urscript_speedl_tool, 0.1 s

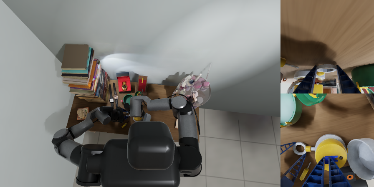R -15 1165 212, 1 100 1, 96 -1 -27, 8. L -93 1223 232, 53 83 17, -31 1 95, 39. Camera 1239, 1 95 32, 100 -1 0

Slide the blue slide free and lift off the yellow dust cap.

speedl(in_tool([-0.002, 0.010, -0.122, 0.00, 0.00, 0.00]), a=5) # right
rq_move(255) # right
speedl(in_tool([0.000, 0.000, 0.000, 0.00, 0.00, 0.00]), a=5) # left
rq_move(188) # left
